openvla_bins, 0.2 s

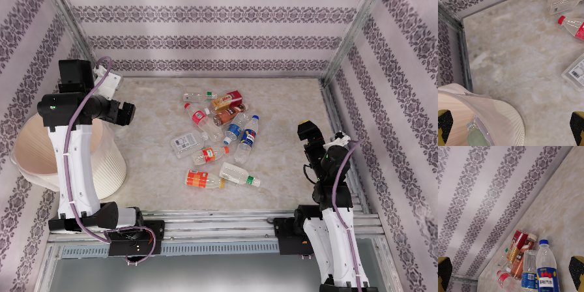R 297 -47 823, -9 -77 64, 49 52 70, 92. L -316 -119 719, -5 -19 98, 94 31 11, 92. Camera 950, 2 -49 -87

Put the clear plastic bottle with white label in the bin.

128 128 128 128 128 128 255 141 135 148 119 136 143 255
